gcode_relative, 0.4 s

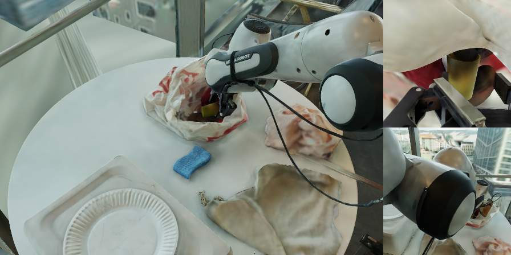R 805 -115 44, 26 12 -96, -95 20 -23, 57. Camera 139 389 813, 59 -37 -72, -53 -85 0

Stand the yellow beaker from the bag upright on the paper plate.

G91 G1 X1.5 Y-0.5 Z-8.3 A0.0 B0.0 C0.0 S57.4
